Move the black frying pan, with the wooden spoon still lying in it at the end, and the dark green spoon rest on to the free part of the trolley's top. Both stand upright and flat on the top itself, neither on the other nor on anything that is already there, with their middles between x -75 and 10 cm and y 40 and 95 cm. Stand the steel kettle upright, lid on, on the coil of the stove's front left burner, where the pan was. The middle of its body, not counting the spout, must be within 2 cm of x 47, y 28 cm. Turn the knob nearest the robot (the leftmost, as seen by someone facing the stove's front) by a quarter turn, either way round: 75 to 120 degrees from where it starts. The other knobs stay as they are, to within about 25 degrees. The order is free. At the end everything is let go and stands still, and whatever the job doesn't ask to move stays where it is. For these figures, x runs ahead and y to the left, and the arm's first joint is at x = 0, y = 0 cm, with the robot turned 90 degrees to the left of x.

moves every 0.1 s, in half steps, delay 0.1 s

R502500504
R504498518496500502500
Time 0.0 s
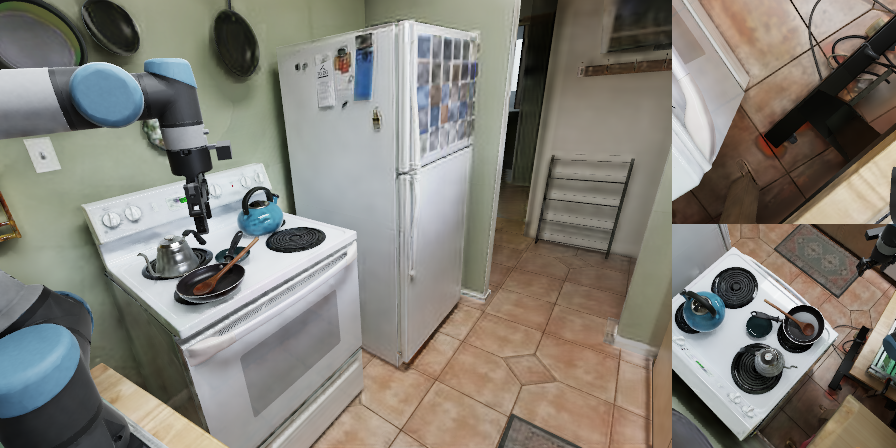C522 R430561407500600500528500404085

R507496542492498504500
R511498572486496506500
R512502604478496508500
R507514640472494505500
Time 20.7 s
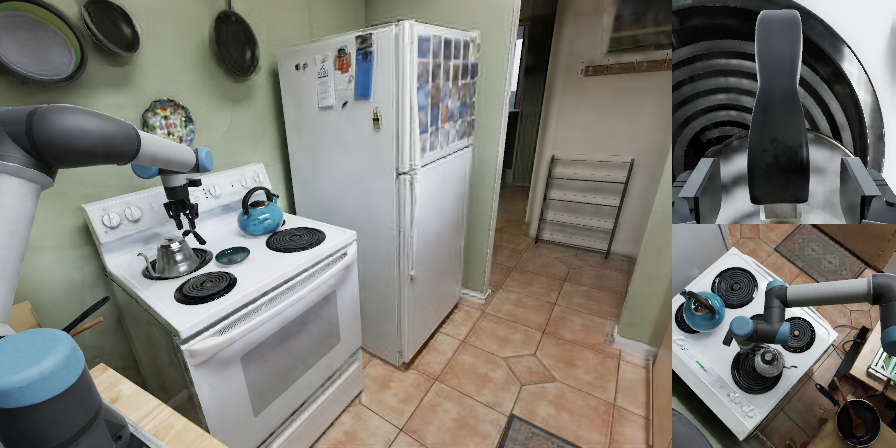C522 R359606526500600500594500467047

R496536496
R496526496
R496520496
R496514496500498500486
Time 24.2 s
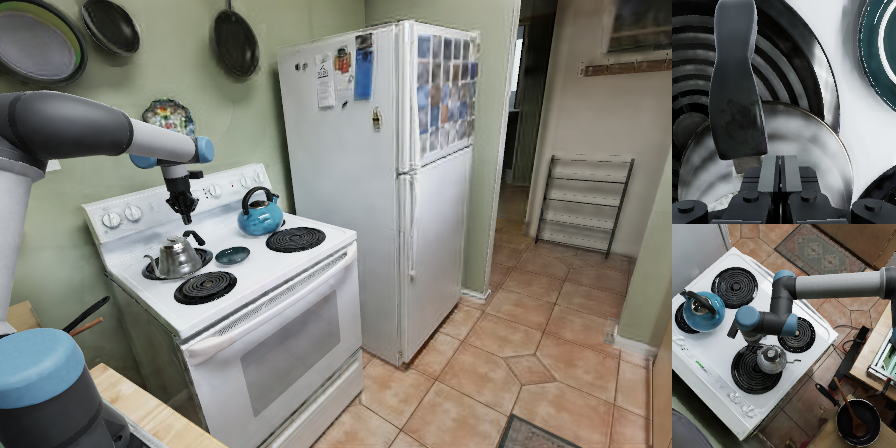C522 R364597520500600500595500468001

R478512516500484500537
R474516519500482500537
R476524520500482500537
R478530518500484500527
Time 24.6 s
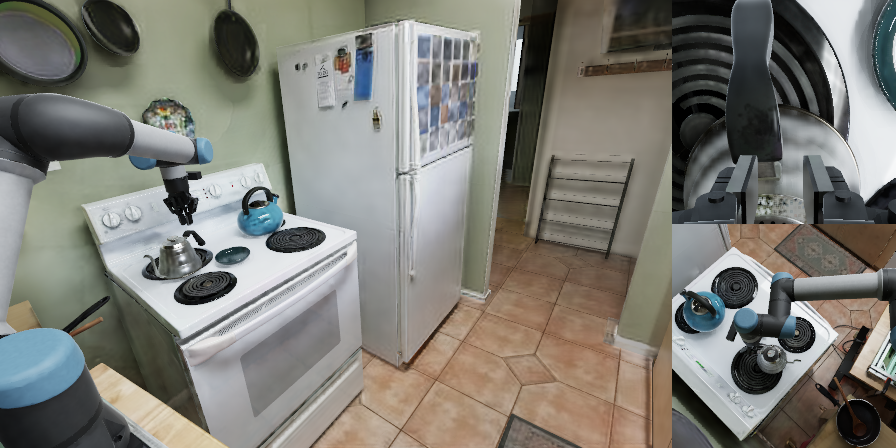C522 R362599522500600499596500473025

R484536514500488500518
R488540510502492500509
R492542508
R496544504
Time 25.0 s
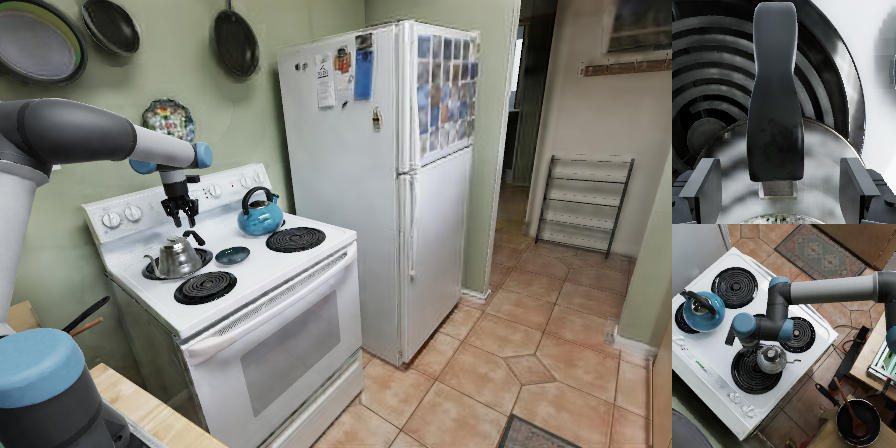C522 R360603523500600500598500478047

R498544502
R498542500
R498538500
R498534500
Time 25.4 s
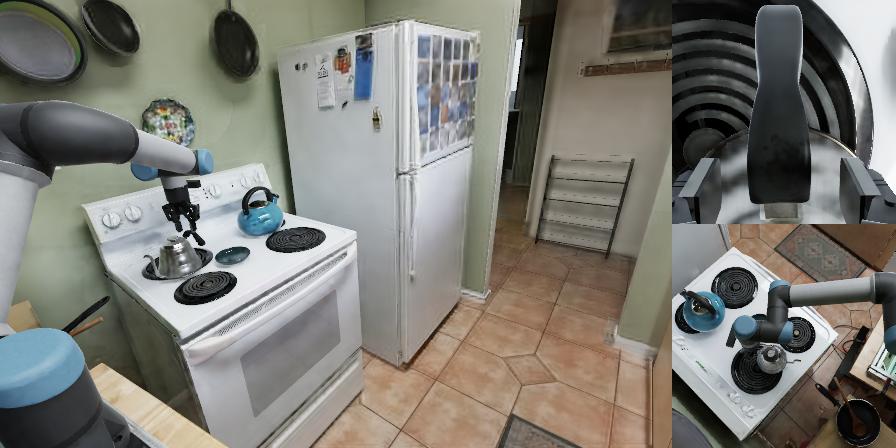C522 R360607524500600500598500478047

R498526500
R498518500
R498512500498500500486
R498508500498500500486
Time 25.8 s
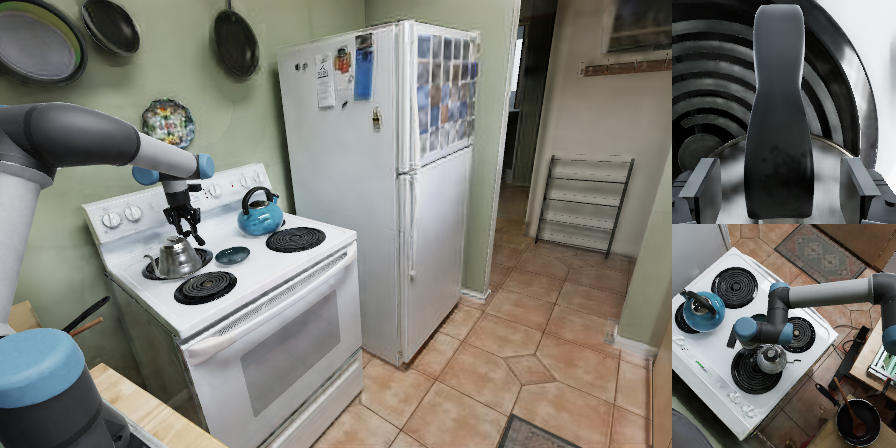C522 R360610524500600500598500478047

R498506500498500500460
R498504500500500500460
R500500500500500500462
R500498502500500500467
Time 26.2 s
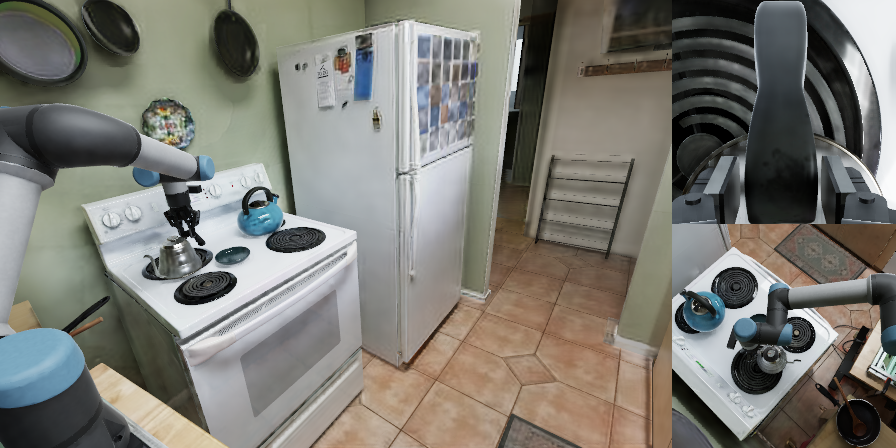C522 R360612524500600500598500479030

R500498500500500500474
R500498500500500500474
R500486500500500500474
R500474500
R508450494
R514428490
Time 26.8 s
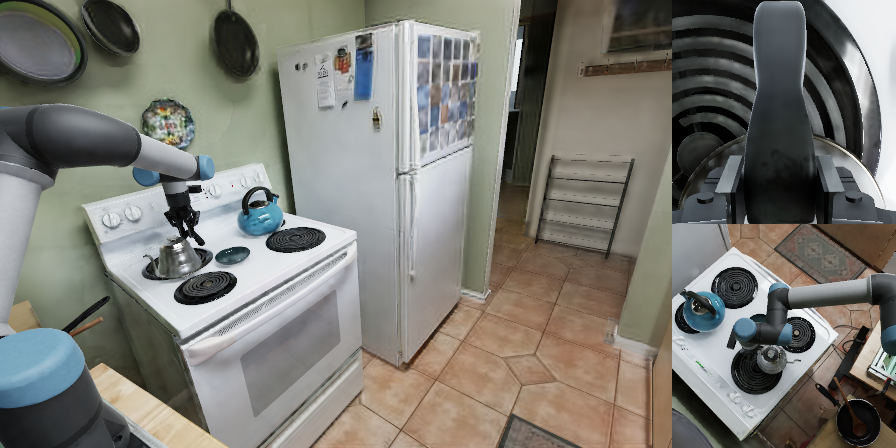C522 R360611524500600499598500479026

R528416479
R541410471
R543418469
R541430469
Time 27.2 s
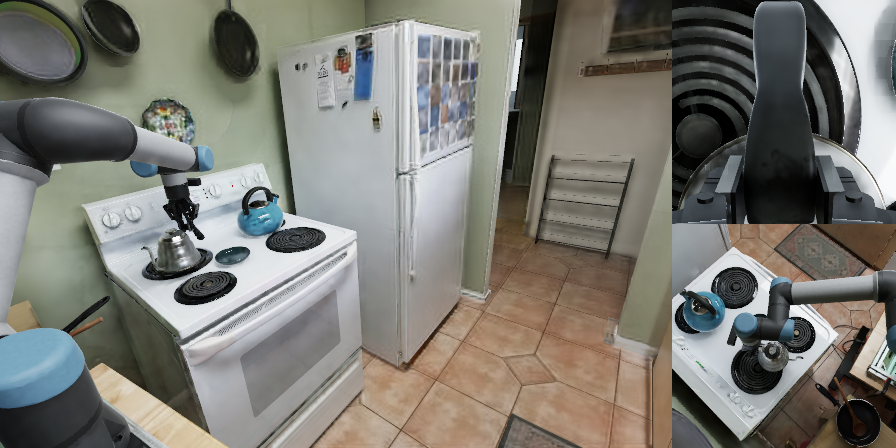C522 R362603522500600499598500479026

R530450477
R520466484
R514478490
R508486494
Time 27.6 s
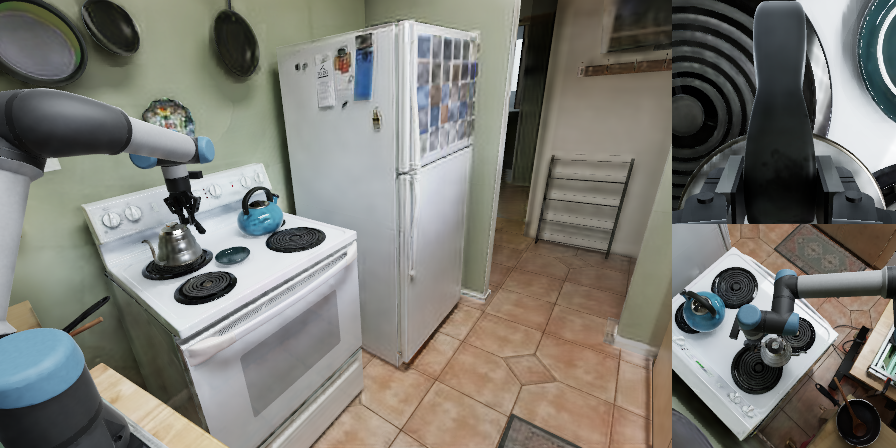C522 R366597519500600499598500479026

R506490498
R504494500
hold
hold
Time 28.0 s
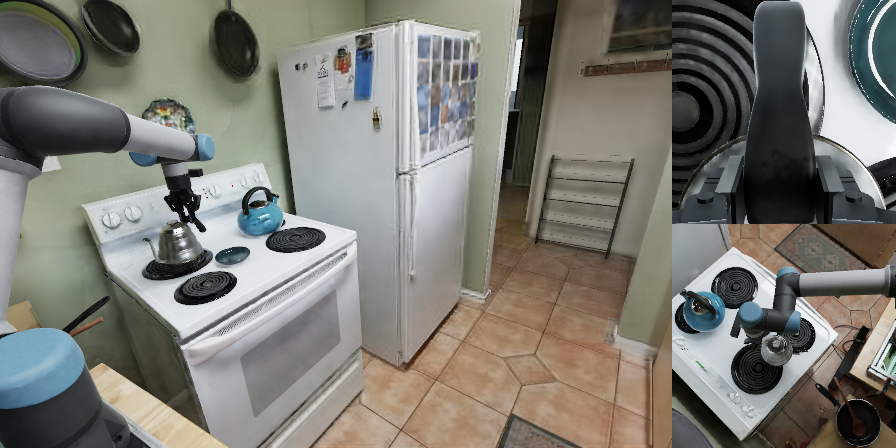C522 R367595518500600499598500479026

hold
R498504502
R498504502
R498504502
R498504502
R498504502
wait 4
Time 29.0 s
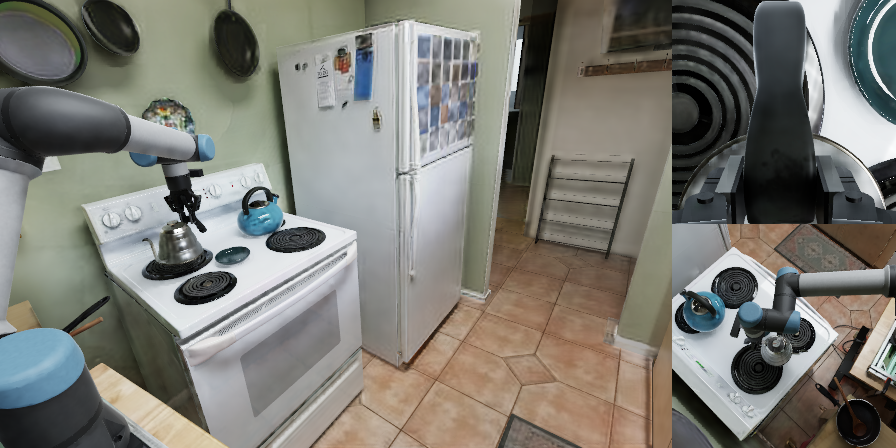C522 R367596518500600499598500479026

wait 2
R520502488500508500490
R571512461500532500490
R636526419500566500490
R693540370500596500490
R666534383502584500490
R675540353502596500490
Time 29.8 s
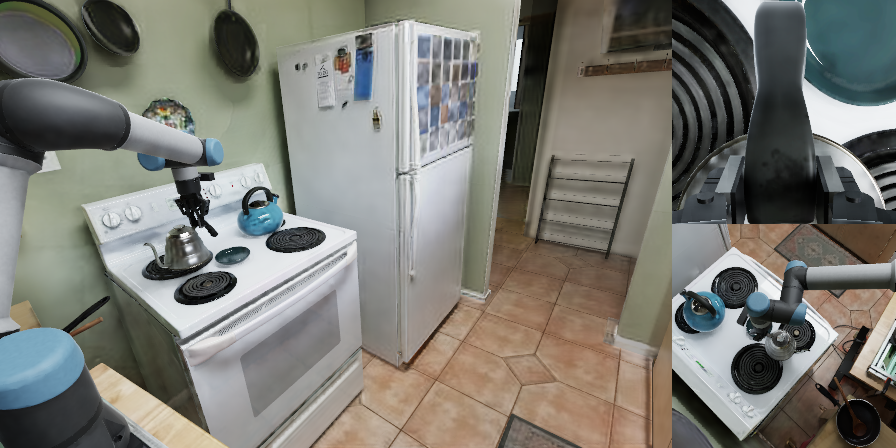C522 R380599511500600499591500458026

R659542347500594500490
R633538359500584500490
R594528394500562500490
R557516431500538500490
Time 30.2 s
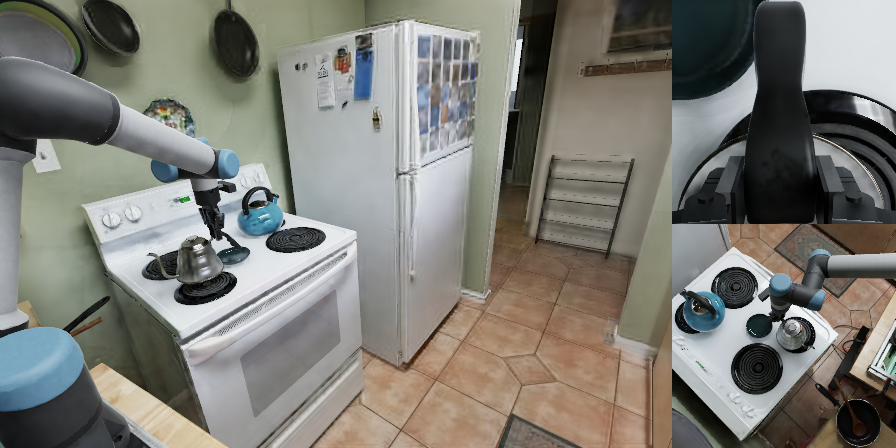C522 R399604494500600500569500427026

R531508461500520500490
R516502478500510500490
R508500488
R504498492
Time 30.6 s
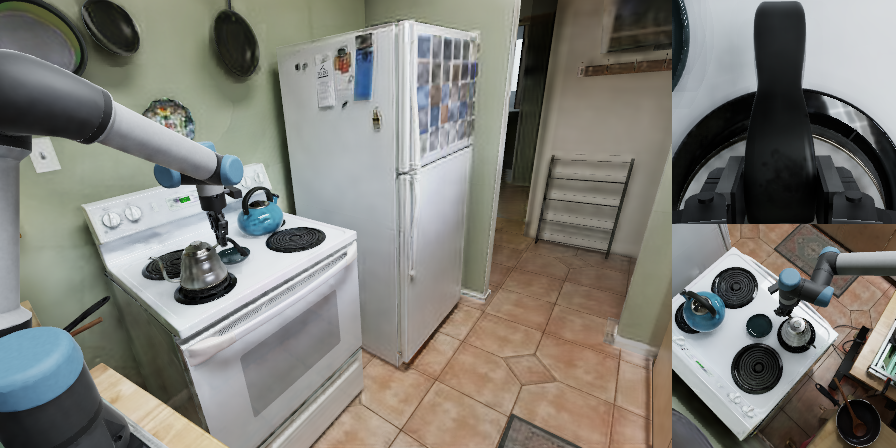C522 R404606488500600500560500420026

R502498494
hold
hold
hold
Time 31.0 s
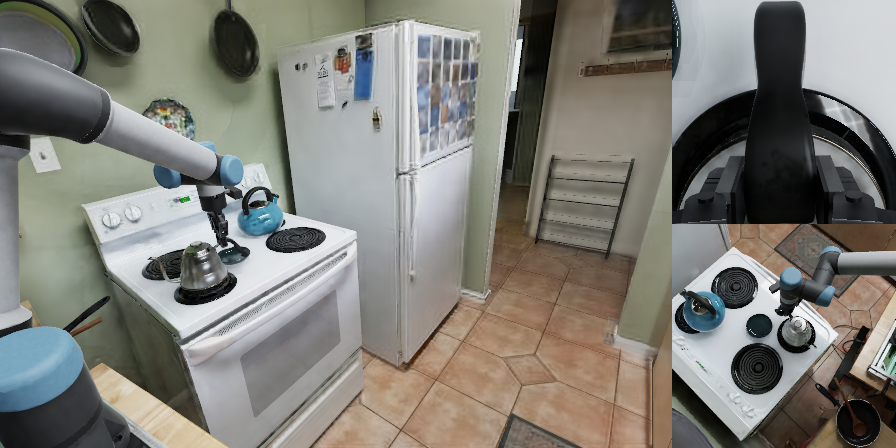C522 R404605487500600500558500419026

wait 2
R500510502
R500522502
R500528502
R500536502
R500530502
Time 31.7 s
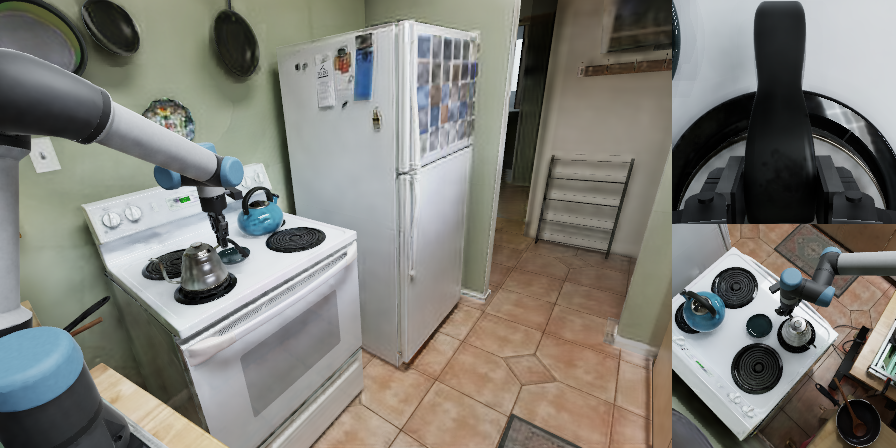C522 R404607487500600500558500419026

R500524500
R500516500500500500514
R500512500500500500512
R500510500500500500512
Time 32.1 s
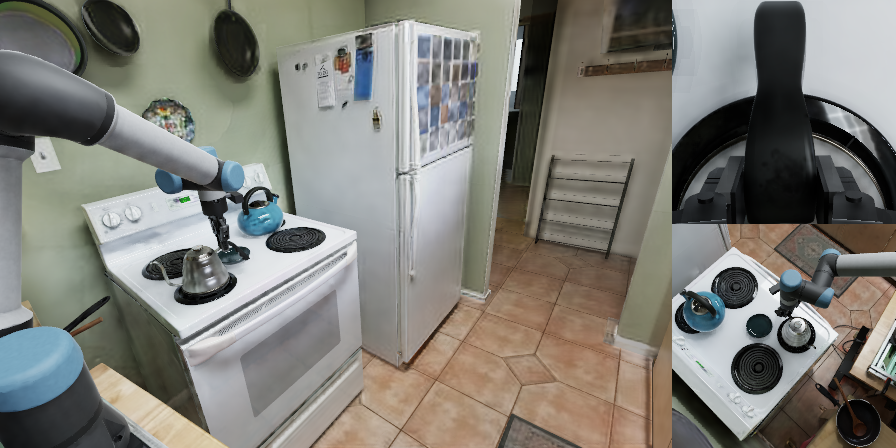C522 R405609488500600500558500419026

R500508500498500500512
R500492500498500500512
R500476498
R504444506
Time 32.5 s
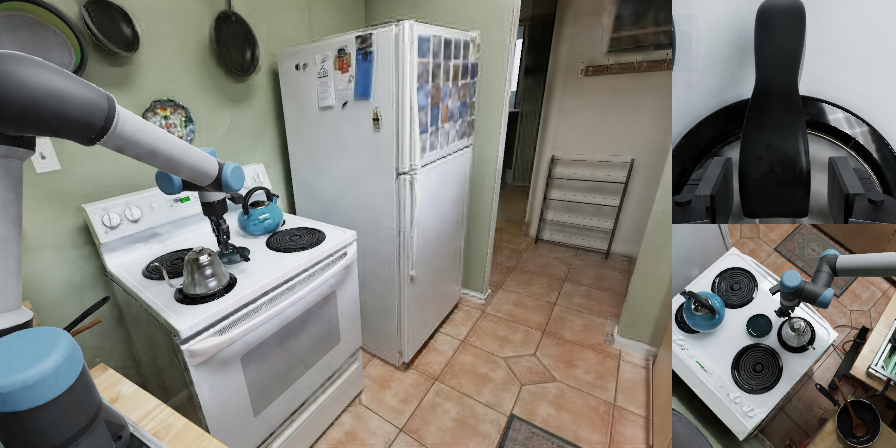C522 R405609488500600500558500419038

R510416516
R523402536500500500491
R535396555502500500491
R539410557502500500489
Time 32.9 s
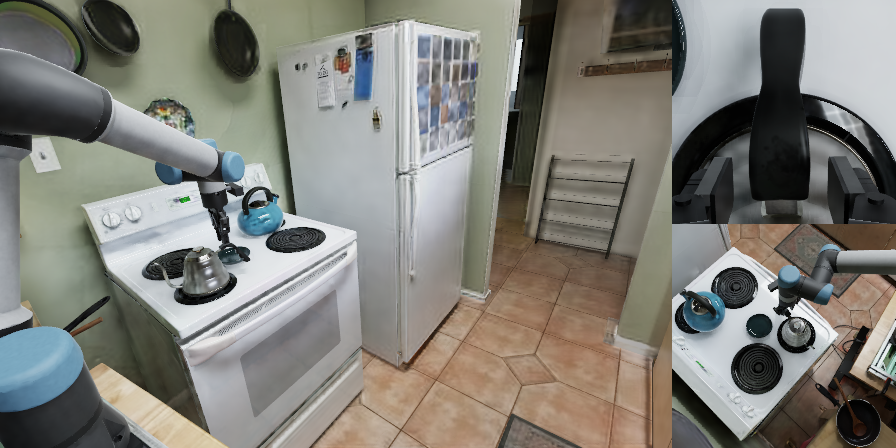C522 R406602489500600499558499419038

R537424555
R527448539500500500494
R518468524
R510482514
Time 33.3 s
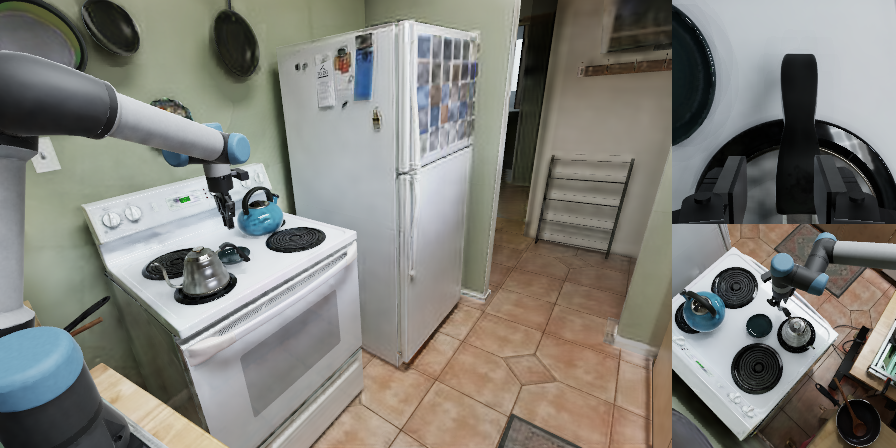C522 R410593495500600500558500419028

R504490508
R502494504
R502496502
R502496502
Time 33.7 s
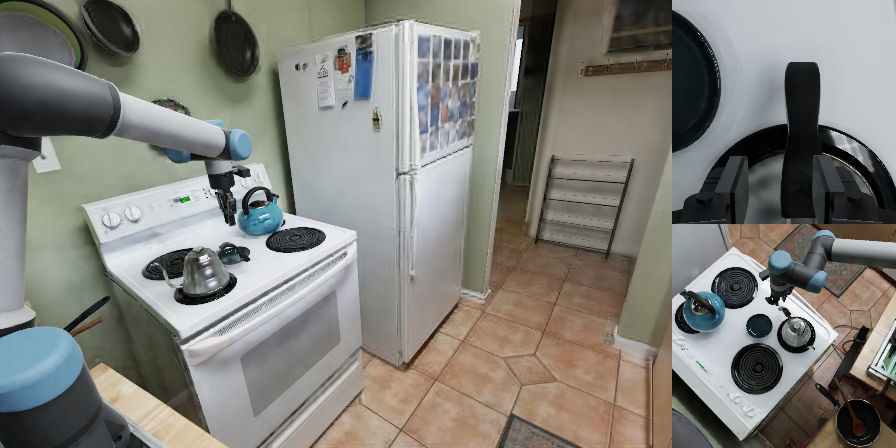C522 R411592497500600500558500419027

hold
hold
hold
hold
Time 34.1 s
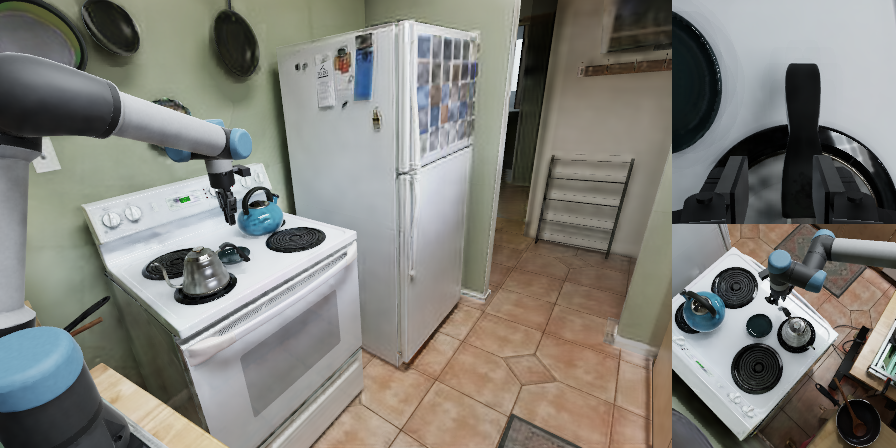C522 R411591497500600499558500419027

hold
R500506502502498502500
R502520508502490510500
R504540518504482518500
R505564530507470530500
R509584540513460540500
R513598550521452548500
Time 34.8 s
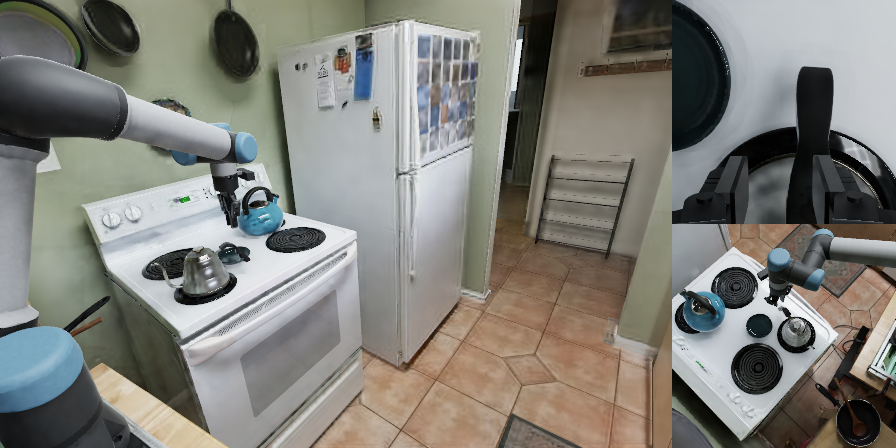C522 R411595499493600501564505423027

R519606558529448553500
R525606560537446555500
R529600563543448553500
R533590559547452549500
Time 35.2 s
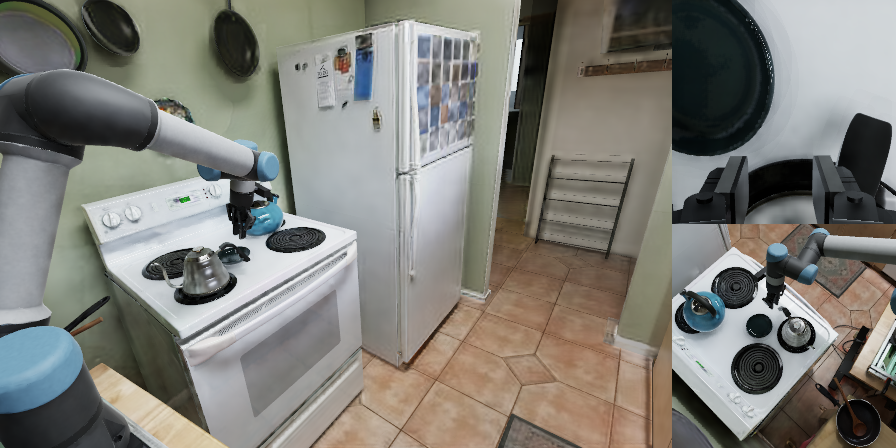C522 R413608505472596507575526439027

R535576553549458543500
R531560543545468535500
R525544533536476525500
R518528520524486516500
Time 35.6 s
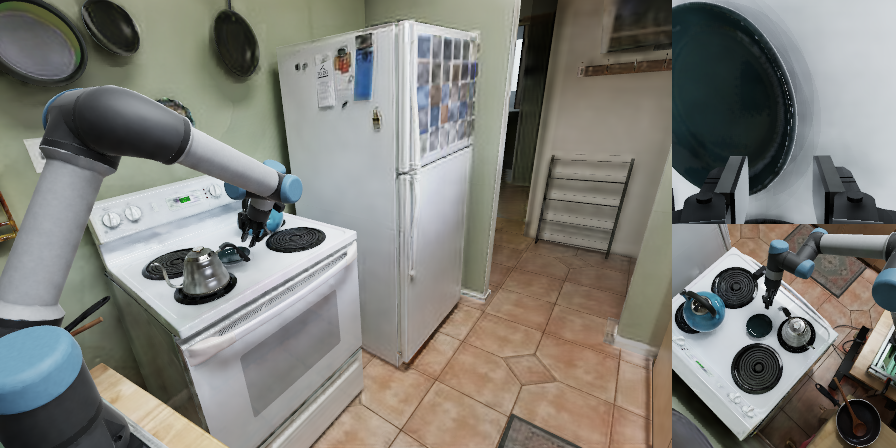C522 R417617511452586517577550461027

R510516512514492508500
R506508508508496504500
R502502504
hold
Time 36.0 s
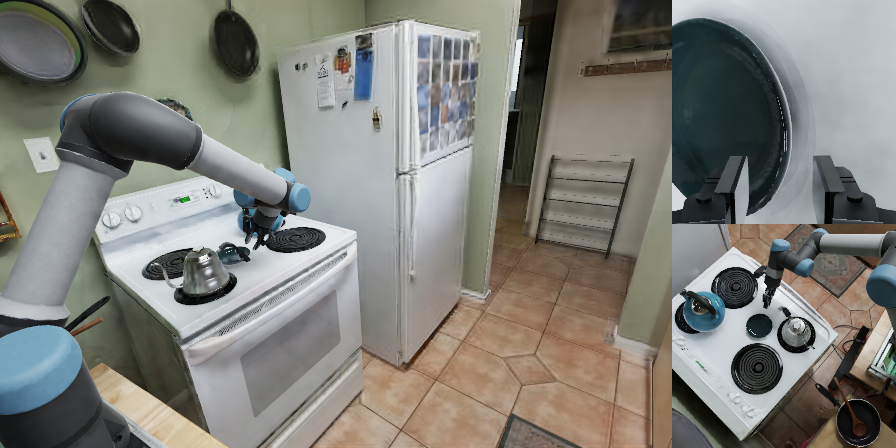C522 R419620513447582521576557468027

hold
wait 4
R494510502
R486518502
R480526506
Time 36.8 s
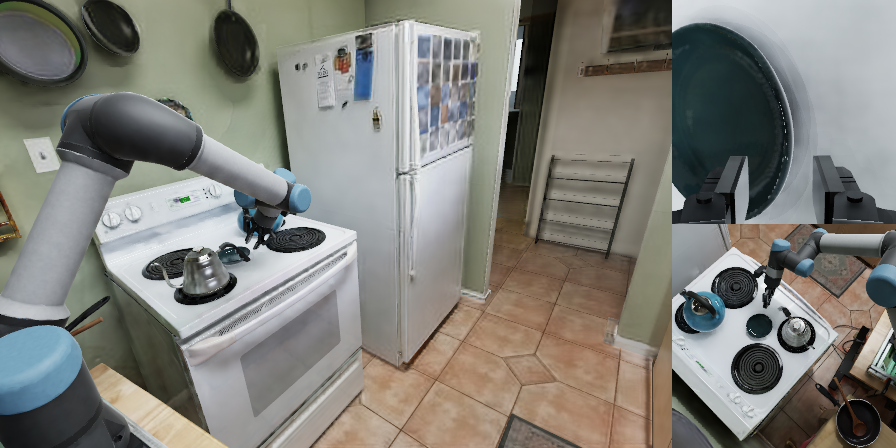C522 R419620514447582522576557469027

R474532505
R472534507
R470536507
R470538509
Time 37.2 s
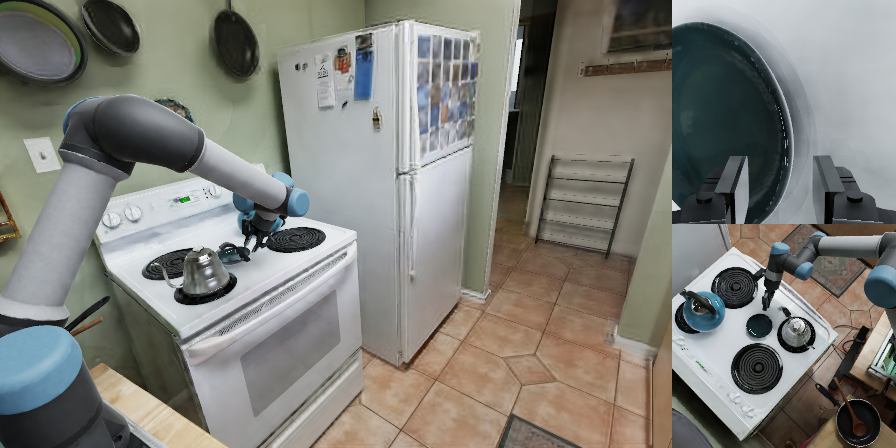C522 R417623514447582522576557469027

R470538509
R470538509
R470538509
R474536507
